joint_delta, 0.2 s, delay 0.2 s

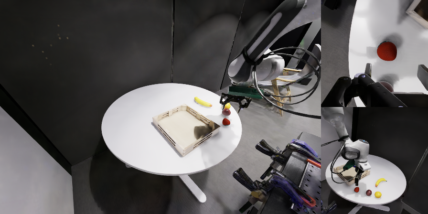R joints 8 26 -22 -134 24 156 26, 487 -147 114, 0 0 -100, 86 51 0, 70. Camera 280 487 526, 68 -46 -57, -58 -81 -4

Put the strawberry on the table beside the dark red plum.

R500498498500499496501501
